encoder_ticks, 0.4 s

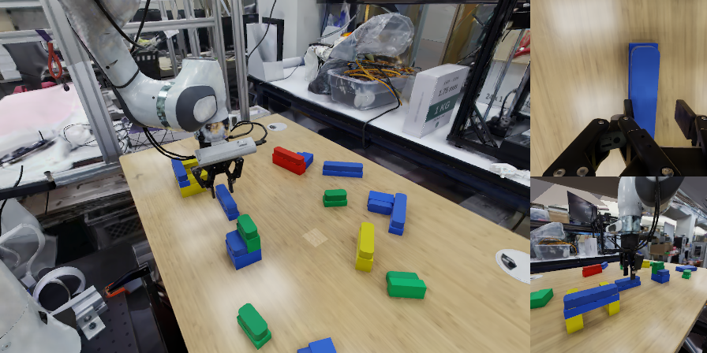R joints 4 14 19 -140 -10 154 -50, 439 200 61, -1 -1 -100, -99 15 1, 46. Camera 224 -384 508, 44 71 -56, 83 -55 -5
2095,2208,2265,451,1930,3804,1477,46

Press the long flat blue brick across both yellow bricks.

2083,2197,2272,454,1947,3792,1449,47
